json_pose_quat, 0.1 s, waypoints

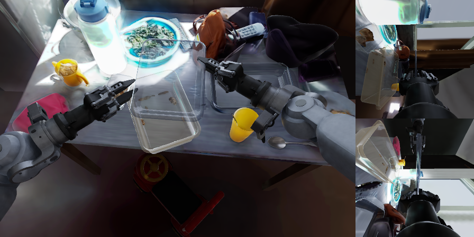R 679 -89 222, 54 84 0, -1 1 100, 7. L 576 77 225, 67 -74 0, 0 0 100, 39. Camera 259 -68 697, 45 5 -89, 9 -100 -1
{"right": {"position": [0.679, -0.089, 0.222], "rotation": [0.202, 0.193, 0.680, 0.678], "gripper": 0.007}, "left": {"position": [0.576, 0.077, 0.225], "rotation": [0.660, 0.660, 0.253, 0.254], "gripper": 0.039}}

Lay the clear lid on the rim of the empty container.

{"right": {"rotation": [0.202, 0.194, 0.680, 0.678], "gripper": 0.000}, "left": {"position": [0.583, 0.071, 0.223], "rotation": [0.656, 0.665, 0.254, 0.252]}}
